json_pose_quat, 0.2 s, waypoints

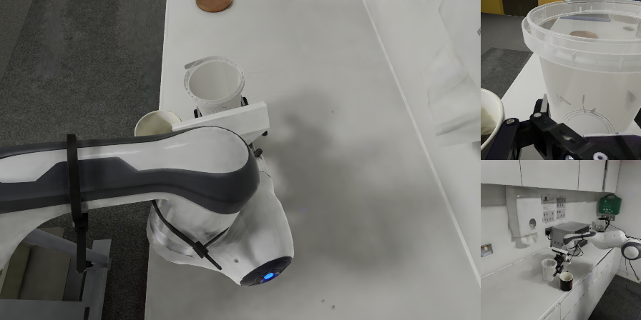R 728 328 86, -15 95 -27, 98 18 8, 81. Camera 745 -30 546, 3 45 -89, 100 -7 0
{"arm": {"position": [0.728, 0.328, 0.086], "rotation": [0.442, -0.493, -0.626, -0.412], "gripper": 0.081}}

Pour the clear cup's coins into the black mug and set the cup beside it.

{"arm": {"position": [0.738, 0.327, 0.061], "rotation": [0.456, -0.515, -0.617, -0.383], "gripper": 0.040}}
